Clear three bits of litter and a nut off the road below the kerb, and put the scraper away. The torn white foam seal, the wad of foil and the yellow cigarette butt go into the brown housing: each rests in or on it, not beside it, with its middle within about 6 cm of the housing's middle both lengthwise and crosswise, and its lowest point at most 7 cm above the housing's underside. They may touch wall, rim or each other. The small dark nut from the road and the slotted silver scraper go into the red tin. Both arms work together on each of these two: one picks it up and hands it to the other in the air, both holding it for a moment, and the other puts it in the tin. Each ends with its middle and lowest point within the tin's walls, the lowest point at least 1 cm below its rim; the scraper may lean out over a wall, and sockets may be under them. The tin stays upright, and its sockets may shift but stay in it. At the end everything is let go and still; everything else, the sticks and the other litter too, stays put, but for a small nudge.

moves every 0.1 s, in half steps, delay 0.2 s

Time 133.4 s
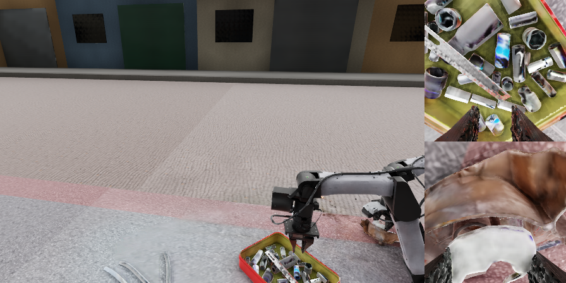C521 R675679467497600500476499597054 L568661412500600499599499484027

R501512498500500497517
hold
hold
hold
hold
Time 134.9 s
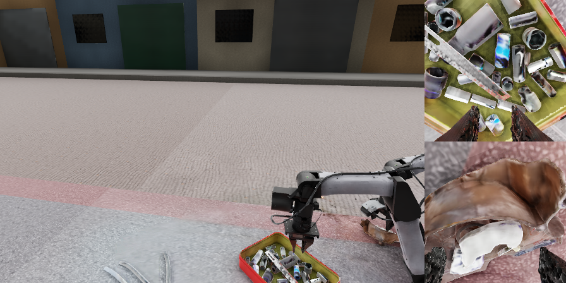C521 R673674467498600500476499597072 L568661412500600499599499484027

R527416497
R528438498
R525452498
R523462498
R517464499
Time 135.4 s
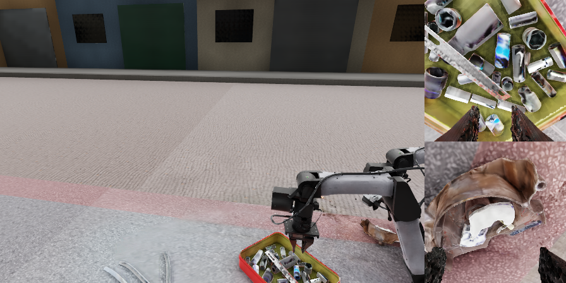C521 R673664467500600500476500597072 L568661412500600499599499484027

R514464499
R510466501
R506474500
R503488500
hold
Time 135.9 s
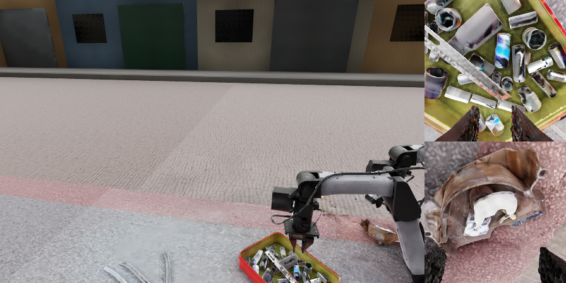C521 R675660467500600500476500597072 L568661412500600499599499484027

R500506500
R499506502
R499506502
R499504502
R498506499
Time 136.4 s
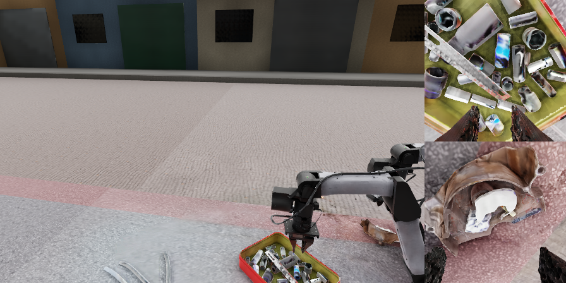C521 R676659467500600500476500597072 L568661412500600499599499484027

R498504499
R499504502
R499504502
R499504502
R498504499
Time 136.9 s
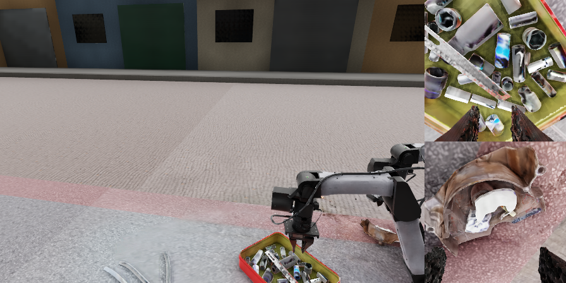C521 R676659467500600500476500597072 L568661412500600499599499484027

R498504499
R500504500
R499504502
R499504502
R498504499
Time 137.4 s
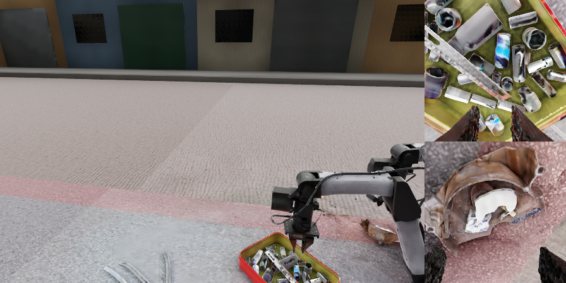C521 R676659467500600500476500597072 L568661412500600499599499484027

R498504499
R499504502
R499504502
R500504500
done
